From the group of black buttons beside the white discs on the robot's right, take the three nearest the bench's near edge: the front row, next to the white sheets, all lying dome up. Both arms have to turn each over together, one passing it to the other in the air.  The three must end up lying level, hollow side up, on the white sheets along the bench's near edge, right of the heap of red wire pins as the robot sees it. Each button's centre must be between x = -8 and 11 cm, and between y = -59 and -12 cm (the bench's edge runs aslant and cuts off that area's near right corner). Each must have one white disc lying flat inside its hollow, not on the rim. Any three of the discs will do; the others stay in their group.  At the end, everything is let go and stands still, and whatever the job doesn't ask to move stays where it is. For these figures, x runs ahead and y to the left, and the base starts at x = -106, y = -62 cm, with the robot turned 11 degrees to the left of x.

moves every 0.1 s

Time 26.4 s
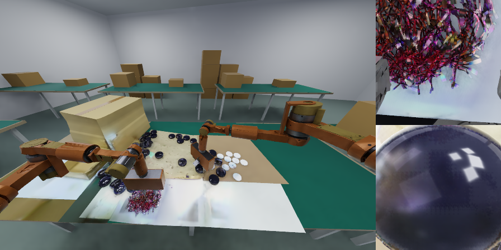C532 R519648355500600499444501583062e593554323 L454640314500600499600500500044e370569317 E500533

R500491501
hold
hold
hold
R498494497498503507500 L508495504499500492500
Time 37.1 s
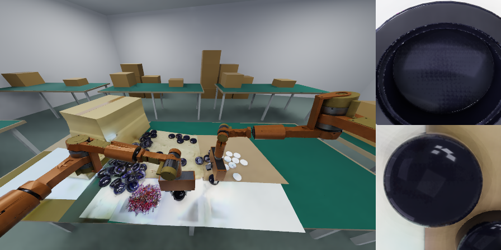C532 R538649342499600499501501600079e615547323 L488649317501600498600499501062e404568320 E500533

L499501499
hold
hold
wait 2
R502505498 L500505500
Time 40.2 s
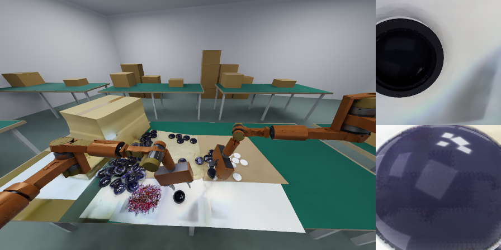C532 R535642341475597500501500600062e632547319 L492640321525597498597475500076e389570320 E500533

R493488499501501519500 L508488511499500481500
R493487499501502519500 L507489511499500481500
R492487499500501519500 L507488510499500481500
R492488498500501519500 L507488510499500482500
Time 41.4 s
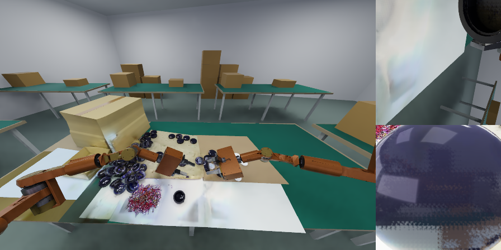C532 R524623340409540505505499600062e663580297 L503622335591541493541409498080e361599303 E500533

R493489497499501518500 L508488509498500481500
R492489497499501519500 L508488509498500481500
R492489497499501519500 L508488509498500481500
R492489497499501519500 L509488508498501481500
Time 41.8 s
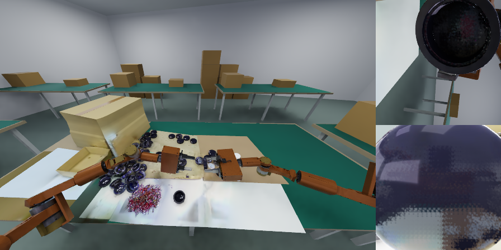C532 R520617339401514507507500600062e662599288 L506616339599513493513401499080e367614295 E500533

R492488497499501519500 L509487509498501481500
R496495498499501511500 L505493505498500489500
R499500499499500503500e494514492 L502499500498500497500
Re497506497
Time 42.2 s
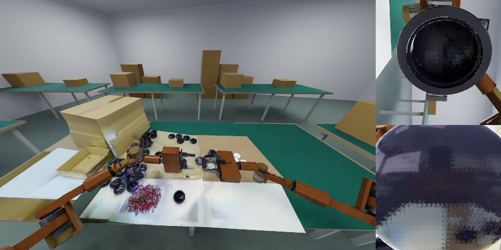C532 R519615338400501507507502600062e658610282 L508614340600500492500400501080e374622290 E500533

hold
hold
hold
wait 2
L505499498
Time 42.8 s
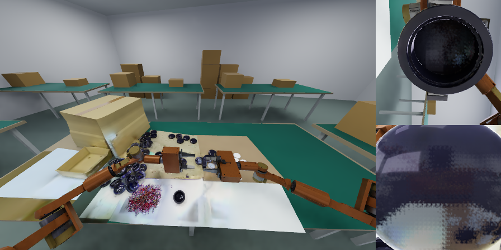C532 R519615338400500507507501600062e658611282 L508614341600500492500400501080e374622290 E500533

L511499497
L513499497
Re497508495 L513499496
Re496509494 L513499497
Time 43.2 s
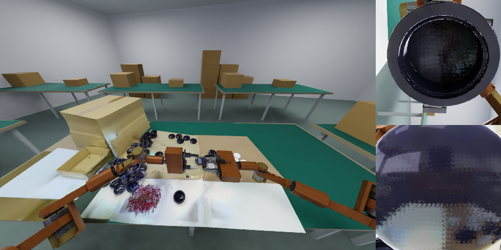C532 R519615339400500507507502600062e657612281 L513614340600500492500400502080e377622290 E500533

L514499497
L514499498
L513500499
L511499499
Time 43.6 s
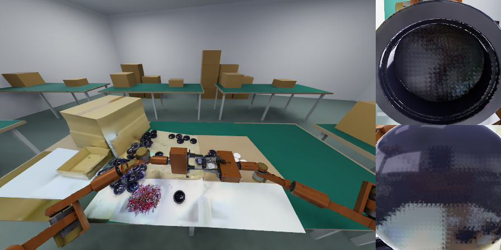C532 R519615338400500507507501600062e657613281 L519614339600499492500400502080e381622291 E500533

L510499499
L506500500501500500475
Re498505497 L502500500501500500475
Re498504497 L500500500500500500491
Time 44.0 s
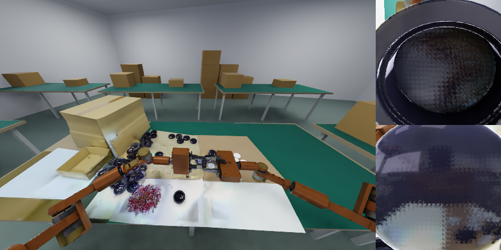C532 R519615339400500507507501600062e657614280 L521614338600500492500400501062e383622292 E500533

L500499500500500500494
L500499500500500500494
L500500500500500500494
R501500500500500500517 L499500500500500500504
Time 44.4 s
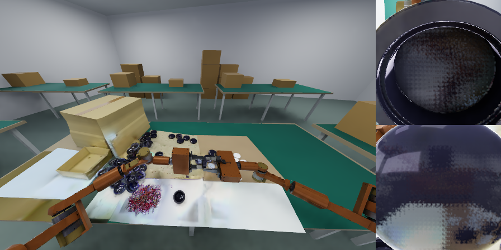C532 R519615339400500507507502600062e657614280 L521614338600500492500400501062e383622292 E500533

R501500499500500500517
R506501499503497496506 L497502500500500504500
R512502499506494493500 L495504500500500507500
R515502500507493491500 L494505501501500509500
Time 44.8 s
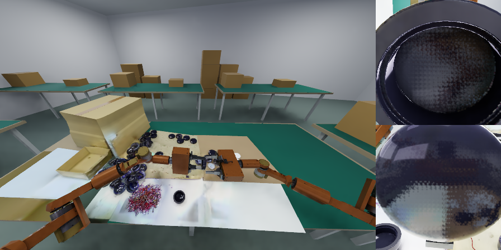C532 R522616338400507501501496600079e659609283 L520615338599506492507400502062e380618294 E500533

R514503499507493491500 L495506501501499509500
R513503501508492491500 L495506499501499510500
R512505502509491490500 L495508497501500512500
R511505504509490488500 L495508496502500512500
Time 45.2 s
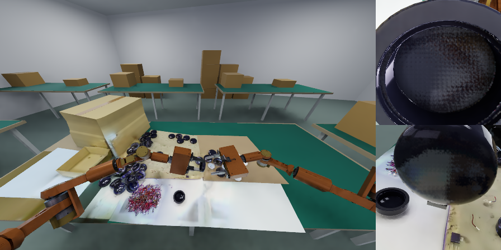C532 R527618337402519492489486598079e661601288 L519618337598520492520402502062e375610300 E500533

R510506504510490487500 L496509495502499512500
R508506505510490488500 L497510494501500512500
R508507505510489488500 L497509495501500512500
R508507505510489488500 L498508495502500512500
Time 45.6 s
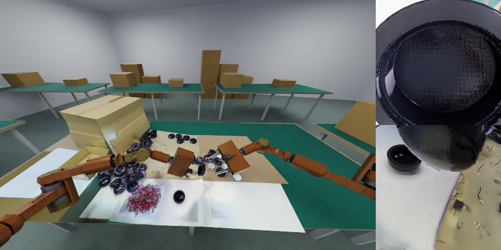C532 R531621339410539481470477593079e658593296 L518623334592538493538407502062e373599307 E500533

R508507505510490488500 L497509494502500512500
R508508505510490488500 L497509494501500512500
R508508506509490489500 L498509494501500512500
R508508506509490489500 L498509493501500512500
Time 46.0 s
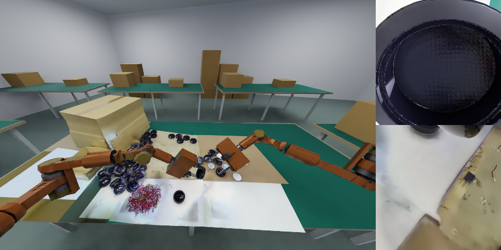C532 R535626341424559474450471581079e653586303 L516627332583556494556417501062e375588313 E500533

R508508505509491489500 L498509493502500512500
R508508505509491489500 L498509493502500511500
R509509506508491489500 L498509493501500511500
R509508506508491489500 L498509493500500512500
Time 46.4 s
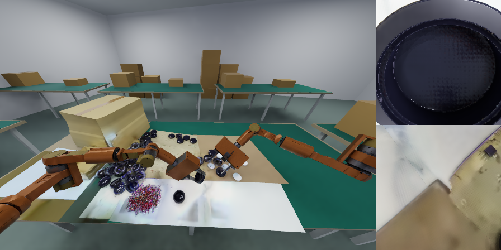C532 R539630343438574473435471570079e648580308 L515632329572569495569428500062e380582316 E500533

R509508506509490489500 L499508493501500512500
R508509505509490489500 L498509493501500512500
R508509505508491489500 L498509493501500512500
R509509505508491490500 L498509493501499512500
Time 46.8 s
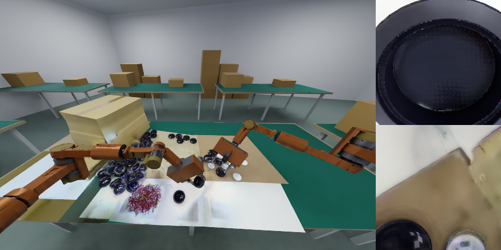C532 R543633345453585476423474558079e643576312 L514635326560580496580440500062e387576319 E500533

R509508506509490490500 L498509493501500512500
R509509506509490489500 L498509493501500512500
R508508506509491489500 L499509493500499512500
R509509505508491489500 L499509493500500512500
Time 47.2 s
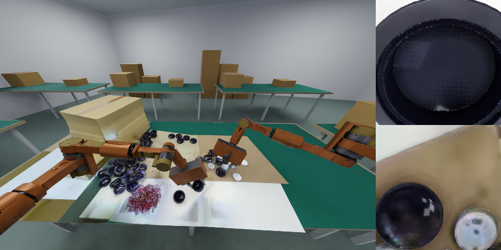C532 R547638348473595483411482541079e638572315 L513640323542590497591458500062e398570320 E500533

R509508505508491490500 L498509493501500511500
R504505503505494494500 L499505496501500506500
R504505503504495494500 L499505496500500506500
R506506504506494492500 L498507495500500508500
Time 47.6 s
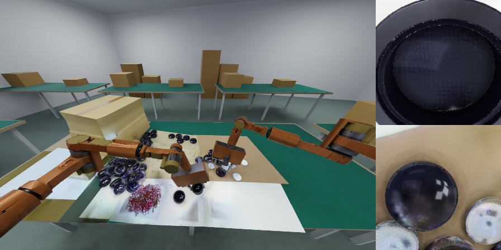C532 R550640349484598488406488532079e635570316 L512643321533594497594467500062e404568320 E500533

R505505504506494493500 L499506495500500508500
R504505503505494494500 L499505495500500507500
R505506502505494494500 L499505496500500507500
R504505502504495494500 L499505496500500506500
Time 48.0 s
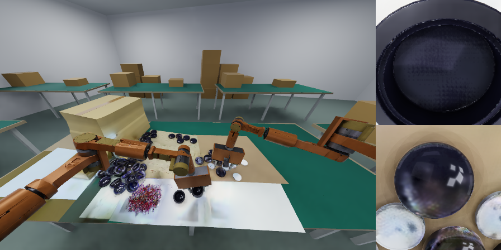C532 R552643351495600496403496522079e632568318 L512645319521598497598479500062e413565320 E500533

R503504502504496495500 L499504497501500505500
R502505501502497497500 L499504497501500505500
R502505501 L499504497500500505500
R501505501 L499503497500499504500
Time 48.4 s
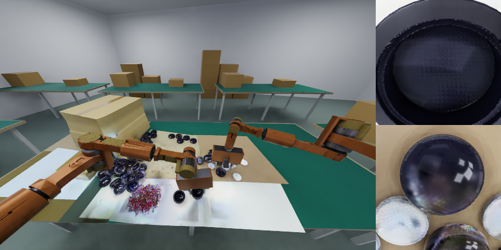C532 R553644352499600499402500519079e630568318 L511647318515599498599485500062e417564319 E500533

R501505500501500499500 L500503497500499504500
R501504500 L500503498500500503500
R500503500 L499503498500500503500
R500503500 L499502498
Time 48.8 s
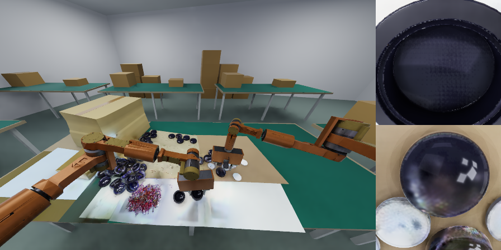C532 R554646352500600500402500519079e630569318 L511648317510600498600490501062e421564318 E500533

R500503500 L500501498500500502500
R500503500 L499502499500500502500
R500503500 L499502499500500502500
R500503500 L499502499500500503500
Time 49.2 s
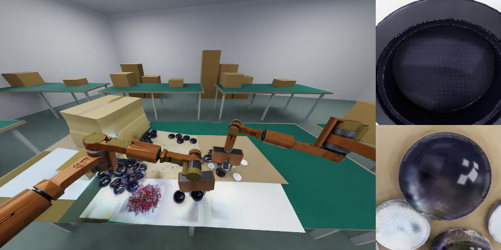C532 R554647352500600500402500519079e630569318 L511649316507600498600493501062e423563318 E500533

R500503500 L500502498
R500503499 L500502498500500502500
R500502499 L499502499
R500502500 L499502499500500502500
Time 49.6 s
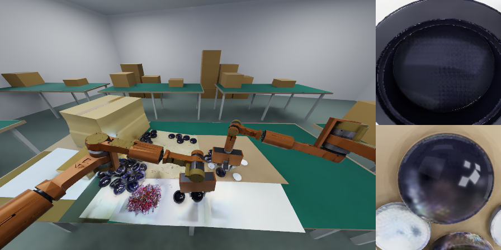C532 R554648352500600500402500519079e630570318 L511649316504600498600496501062e425563317 E500533

R500503500 L499502499500500503500
R500503500 L500501498
R500503500 L500501498500500502500
R499502500 L499502499
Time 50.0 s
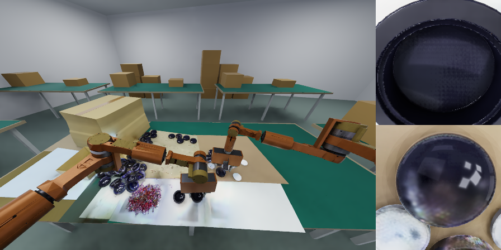C532 R554649352500600500402500519079e630570318 L511650315501600498600499501062e427563316 E500533

hold
hold
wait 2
R499505501 L499505500
R498510503 L500510500
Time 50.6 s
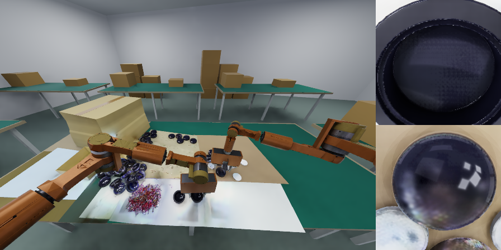C532 R553650352500600500402500519079e630571318 L511651315500600499600500501062e428563316 E500533

R498513503 L500511500
R499513502 L500511499
R500512500 L500510499
R500512500 L500510499
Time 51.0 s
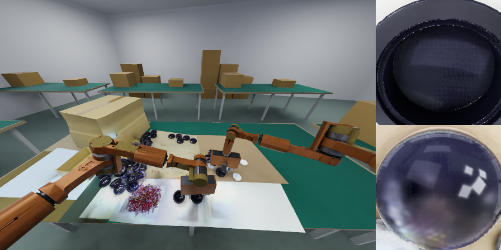C532 R553656353500600500402500519079e628573317 L511655315500600499600500501062e428566316 E500533

R500509500 L500507500
R500507500 L500505500
R500503500500499500476 L500503500500500500514
R500501500500499500476 L500502500500500500514
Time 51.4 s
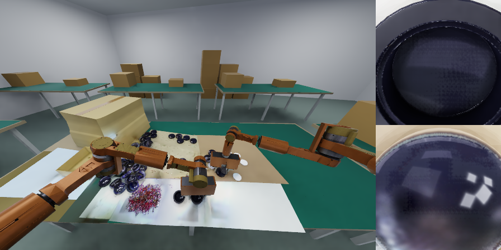C532 R553658353500600499402500518063e628574317 L511657316500600499600500501073e428567315 E500533

R500500500500500500492 L499501499500500500505
R500500500500500500493
R500500500500500500493
R500500500500500500493
R499478500 L500478500
R500457500 L500456500
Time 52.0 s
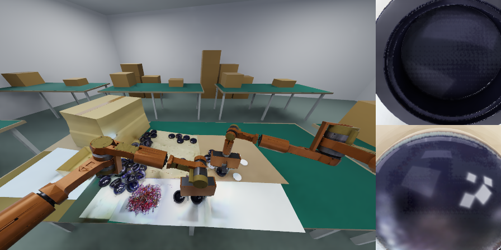C532 R553653352501600499402501517063e628573318 L510652314499600498600501501076e428565316 E500533

R499469501 L501468502
R500491501 L500491502
hold
hold
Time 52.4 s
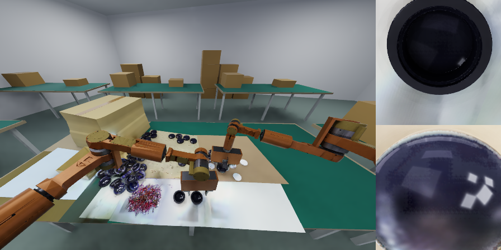C532 R553647353500600500402500518063e629569318 L511646315501600499600499501076e428561316 E500533

hold
R495496497496505505490 L500496503500500494500
R490491495492509511490 L500492507500501488500
R489490495490511513504 L498490511499500485500
R489491495490511513500 L498489510499500485500
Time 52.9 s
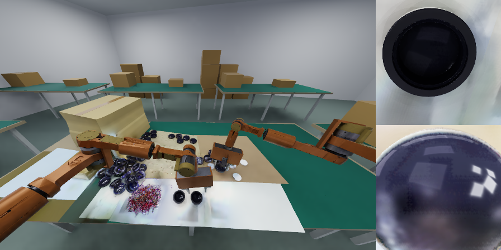C532 R549644351487599491405490528062e632571317 L511643318514599498599486500076e417562319 E500533

R489491495490511513490 L498490510499500485500
R490490494490511512490 L499490509499500485500
R489490494490511512504 L498490509500500485500
R489490495490511513500 L498490509500500485500
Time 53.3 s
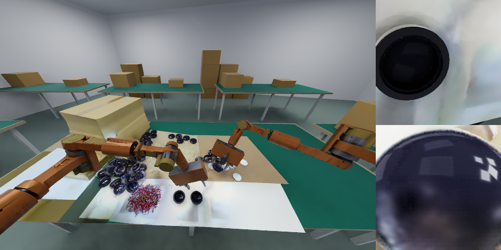C532 R543639348464591479415477548062e637575314 L511638322539592498592461500076e399568321 E500533

R490491495490511513490 L498491509499500486500
R490491495490511513490 L498491509499501486500
R489490495490511512504 L498490509499501485500
R489490495490511512500 L498490509499500485500
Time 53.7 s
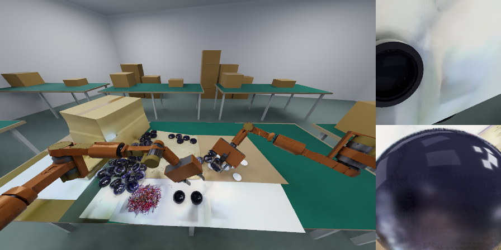C532 R539635347446580474428472563062e642580311 L511634325556583496583444499076e386574319 E500533

R489490495490511513490 L498491509499500485500
R490491494490511513490 L498490509499500485500
R490490494490510513504 L497490509499499486505
R490490495490510512500 L498491509499500486505
